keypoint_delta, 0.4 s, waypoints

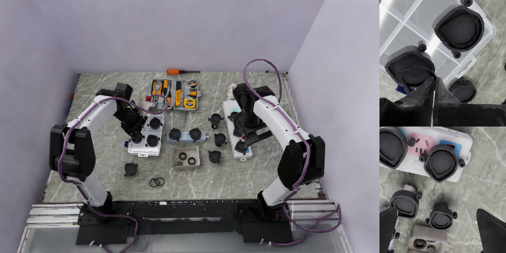R 225 812 458, 24 97 7, 33 -2 -94, 88. L -206 857 478, 41 91 4, 61 -24 -75, 3. Camera 953, 1 85 52, 100 -1 0

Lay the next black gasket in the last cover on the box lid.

R500500500498500504502500496 L499513498499501509504498503
